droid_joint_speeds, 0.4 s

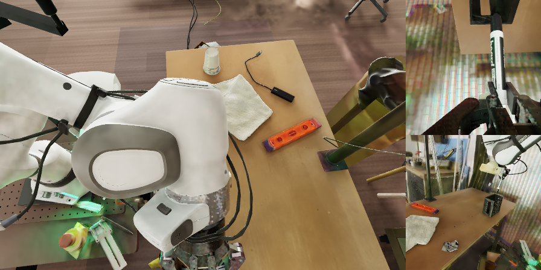R joints -18 -14 -3 -134 -54 125 101, 443 -312 377, 1 -69 -72, 100 0 1, 17. Camera 448 -244 825, 2 45 -89, 100 -6 -1

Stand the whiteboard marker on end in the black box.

[-0.05, 0.27, -0.01, -0.15, -0.29, 0.27, 0.42, 1.00]
